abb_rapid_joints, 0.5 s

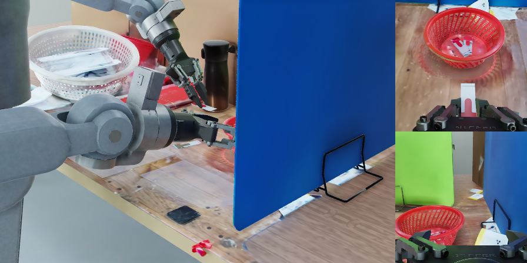R joints -98 80 34 127 9 -13 -5, 417 -215 136, 95 14 -27, 14 -99 -1, 103. L joints -12 -41 63 -86 -48 21 39, 524 65 86, 15 -65 -75, -98 -21 -1, 21. Camera -112 -908 483, 50 78 -38, 84 -54 -1
T_ROB_R: MoveAbsJ [-98.3,80.3,33.9,126.7,9.3,-12.5,-4.9], vmax, fine, tool0;
T_ROB_R: g_MoveTo 103.2;
T_ROB_L: MoveAbsJ [-11.5,-41.0,62.7,-86.1,-48.5,20.5,38.6], vmax, fine, tool0;
T_ROB_L: g_MoveTo 21.3;

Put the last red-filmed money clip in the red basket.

T_ROB_L: MoveAbsJ [-11.3,-41.2,62.1,-86.2,-48.2,20.8,38.7], vmax, fine, tool0;
T_ROB_L: g_MoveTo 15.8;
